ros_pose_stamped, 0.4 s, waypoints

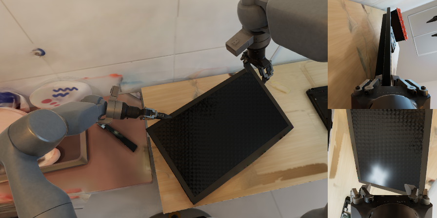R 512 -353 297, -8 -33 -94, 92 33 -19, 75. L 494 -33 128, -21 -94 -27, -33 -20 92, 21. Camera 129 56 927, 45 -9 -89, -19 -98 0
right_pose: {position: {x: 0.5120, y: -0.3527, z: 0.2974}, orientation: {x: 0.556, y: 0.813, z: -0.162, w: 0.063}}
right_gripper: {position: 0.0747}
left_pose: {position: {x: 0.4942, y: -0.0332, z: 0.1284}, orientation: {x: 0.774, y: -0.197, z: 0.021, w: 0.602}}
left_gripper: {position: 0.0209}

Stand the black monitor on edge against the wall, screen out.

right_pose: {position: {x: 0.5167, y: -0.3597, z: 0.2954}, orientation: {x: 0.562, y: 0.809, z: -0.161, w: 0.068}}
right_gripper: {position: 0.0744}
left_pose: {position: {x: 0.4915, y: -0.0368, z: 0.1424}, orientation: {x: 0.758, y: -0.210, z: 0.021, w: 0.617}}
left_gripper: {position: 0.0000}
